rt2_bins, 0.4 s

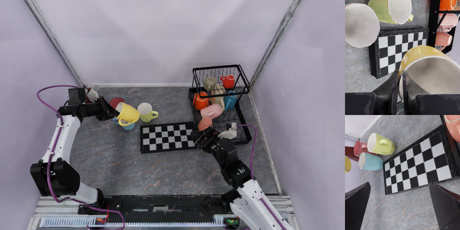R 264 -166 223, 89 29 -35, -6 -69 -72, 87. L 385 229 232, 54 -57 -62, 10 -69 72, 6. Camera -94 -40 981, 53 0 -85, 0 -100 0

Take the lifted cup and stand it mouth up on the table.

0 145 115 115 89 132 128 0 137 172 128 167 129 132 255
